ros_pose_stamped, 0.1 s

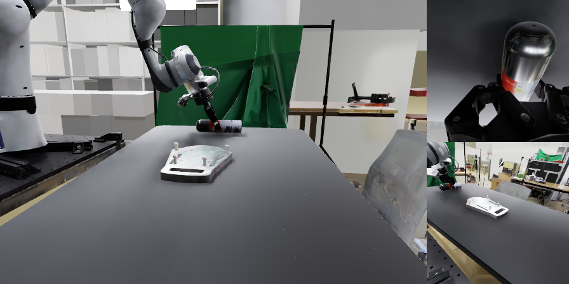R 476 503 34, 44 9 -89, -24 97 -1, 53. Camera 689 -676 272, -19 95 -25, 98 19 0
pose: {position: {x: 0.4761, y: 0.5028, z: 0.0343}, orientation: {x: -0.119, y: 0.966, z: 0.021, w: 0.229}}
gripper: {position: 0.0530}

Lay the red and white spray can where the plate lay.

pose: {position: {x: 0.4812, y: 0.5052, z: 0.0303}, orientation: {x: -0.125, y: 0.963, z: 0.032, w: 0.237}}
gripper: {position: 0.0125}
